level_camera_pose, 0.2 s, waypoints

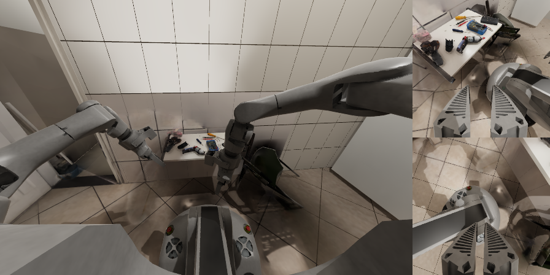R 61 528 402, -14 99 6, 37 0 93, 21. L -253 473 541, 34 88 32, 68 0 -73, 65. Base. Camera 607, 0 50 86, 100 -1 0
R515632350486599506537500593021 L437618385534588532568500427065 B500500500

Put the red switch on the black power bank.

R515632350486599506537500593020 L437618385535588532568500427065 B510501500
